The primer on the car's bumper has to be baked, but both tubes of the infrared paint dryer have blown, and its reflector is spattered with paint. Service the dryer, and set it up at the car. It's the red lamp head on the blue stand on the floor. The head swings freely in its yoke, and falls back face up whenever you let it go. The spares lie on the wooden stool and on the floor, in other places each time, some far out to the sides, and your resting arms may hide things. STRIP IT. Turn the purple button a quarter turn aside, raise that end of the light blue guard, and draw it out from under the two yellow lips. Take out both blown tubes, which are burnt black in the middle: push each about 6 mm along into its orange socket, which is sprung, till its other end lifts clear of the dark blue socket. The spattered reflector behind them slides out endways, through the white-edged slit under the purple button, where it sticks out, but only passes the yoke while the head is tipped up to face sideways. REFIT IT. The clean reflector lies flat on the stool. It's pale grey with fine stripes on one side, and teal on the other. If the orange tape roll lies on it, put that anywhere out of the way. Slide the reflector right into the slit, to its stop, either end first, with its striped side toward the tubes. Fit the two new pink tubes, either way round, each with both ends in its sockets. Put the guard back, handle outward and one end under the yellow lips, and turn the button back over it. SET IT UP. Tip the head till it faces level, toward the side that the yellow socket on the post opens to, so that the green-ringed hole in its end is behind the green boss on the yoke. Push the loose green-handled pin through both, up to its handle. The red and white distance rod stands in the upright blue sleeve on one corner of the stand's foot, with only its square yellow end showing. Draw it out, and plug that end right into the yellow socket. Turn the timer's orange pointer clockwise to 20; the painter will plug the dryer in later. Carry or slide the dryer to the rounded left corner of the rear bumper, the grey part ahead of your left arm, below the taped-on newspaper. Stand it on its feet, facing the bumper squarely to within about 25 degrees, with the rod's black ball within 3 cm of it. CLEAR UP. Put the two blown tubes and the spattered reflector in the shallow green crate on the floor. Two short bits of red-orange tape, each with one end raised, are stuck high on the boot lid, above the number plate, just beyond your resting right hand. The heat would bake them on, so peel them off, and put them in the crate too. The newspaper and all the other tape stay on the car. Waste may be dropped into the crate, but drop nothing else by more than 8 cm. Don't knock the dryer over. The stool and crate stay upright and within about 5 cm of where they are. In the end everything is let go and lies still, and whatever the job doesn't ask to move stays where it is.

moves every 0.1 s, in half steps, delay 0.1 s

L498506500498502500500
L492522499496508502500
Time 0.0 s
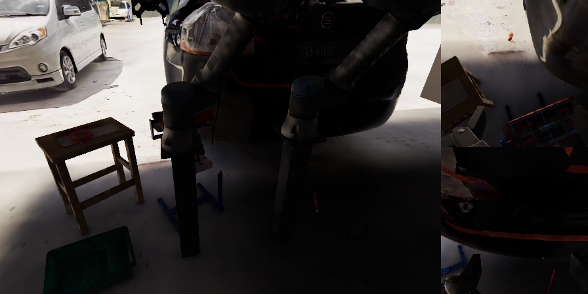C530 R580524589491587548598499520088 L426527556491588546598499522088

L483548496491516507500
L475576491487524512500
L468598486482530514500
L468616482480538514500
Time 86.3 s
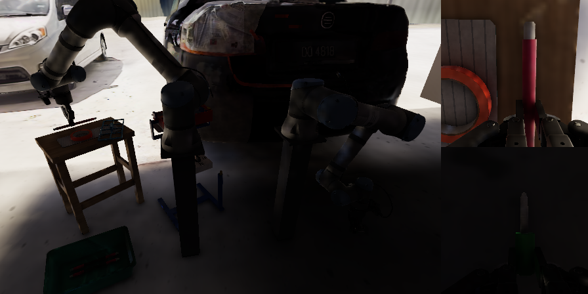C530 R677767486509600500500500400020 L306645552500600500430500571013

hold
hold
L514484496498498500490
L553444486496496500490
L607396467494494503490
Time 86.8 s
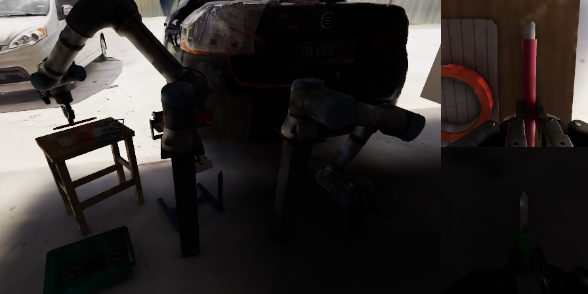C530 R677767486509600500500500400020 L308643551500600500430501571013

L655368452492492503490
L675372443492492503490
L663398447492492503490
L614438460494496503490
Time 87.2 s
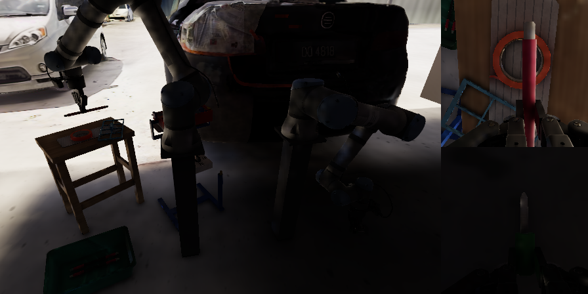C530 R677767486509600500500500400020 L334622543499600495426502568013

L556474479
L515496494
hold
hold
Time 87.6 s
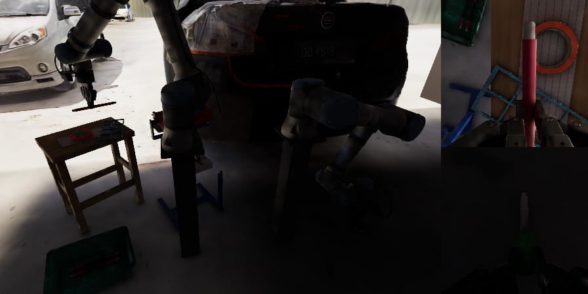C530 R677767486509600500500500400020 L344616539498600493425503567013

hold
L528498517
L603492552504506500490
L708484592508514497490
L804484603510522497490
L719490567506516497490
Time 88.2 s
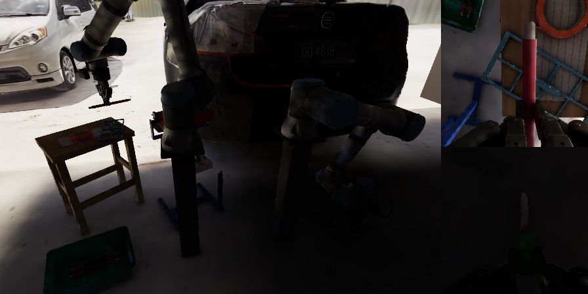C530 R677767486509600500500500400020 L368615549499600496429502570013

L744500538508518497490
L767510507507518493490
L744510502505516495490
L705514476504514496490
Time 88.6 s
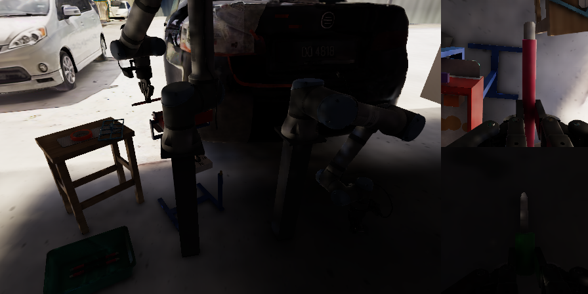C530 R677767486509600500500500400020 L416615556501600500438501578013

L673520462504512496490
L678522455503514494490
L576510477504506498490
L518502496
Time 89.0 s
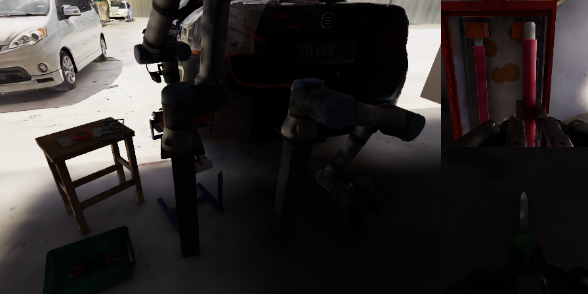C530 R677767486509600500500500400020 L446618550504600502444501583013

hold
hold
hold
L509508507507500491490
L518516512516500480490
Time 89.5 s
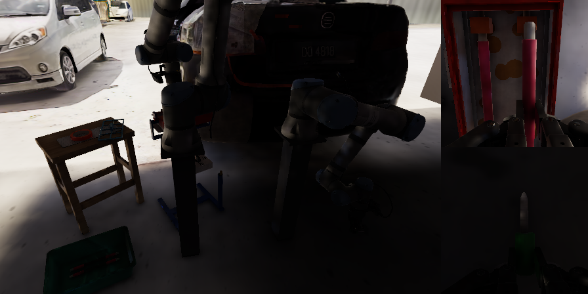C530 R677767486509600500500500400020 L447618550505600503444500583013

L519518510518500480490
L511520505511500489490
L504526502505500495490
L502532502
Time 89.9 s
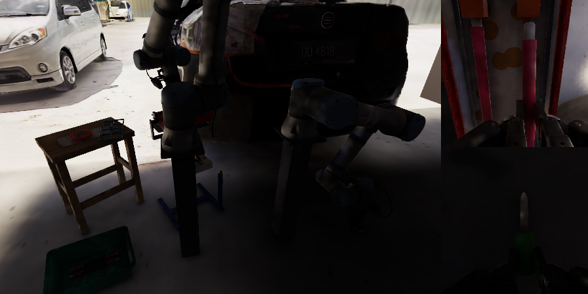C530 R677767486509600500500500400020 L450621552514598512444498583013

L502534500
L502522500
L502510498
L496502496498500502490
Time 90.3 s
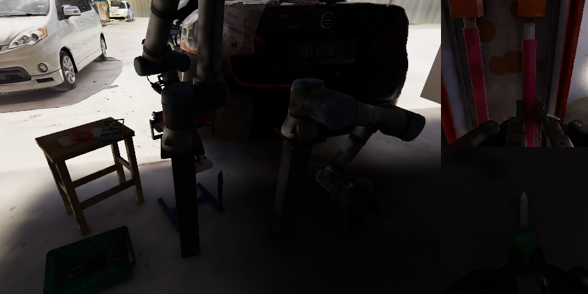C530 R677767486509600500500500400020 L450626552515598512444498583013

L491504493496500504490
L489508491495500509490
L489508493495500509490
L491506493495500507490
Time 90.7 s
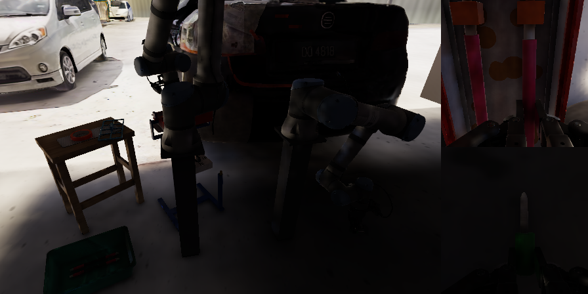C530 R677767486509600500500500400020 L448627551512599511444498583013

L489504493
L489502493
L489504491498500502490
L493506493496500504490
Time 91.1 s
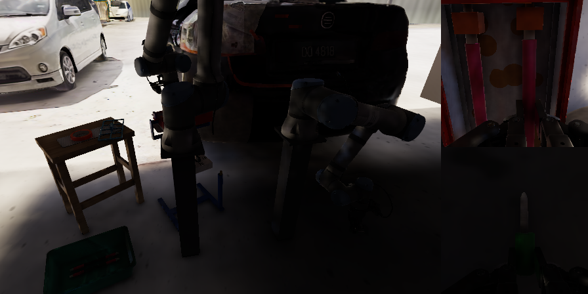C530 R677767486509600500500500400020 L447628550509599509444498583013

L498508496493500509490
L500510500491500511490
L500510500491500511490
L498510500493500511490
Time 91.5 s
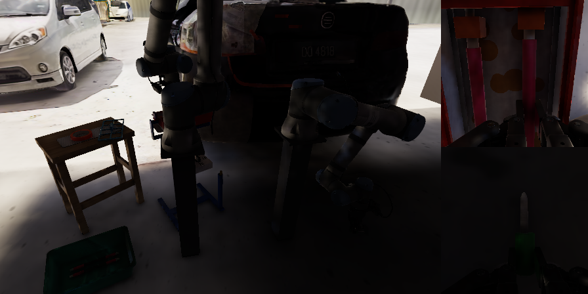C530 R677767486509600500500500400020 L446629549504600505444498583013

L498510500493500511490
L498508500495500509490
hold
L502500502
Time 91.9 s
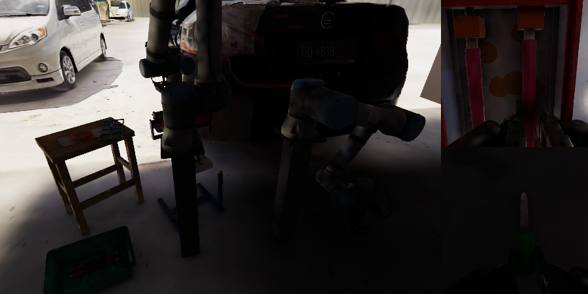C530 R677767486509600500500500400020 L446631549499600501444498583013

L506500503
L509500505
L506500503
hold
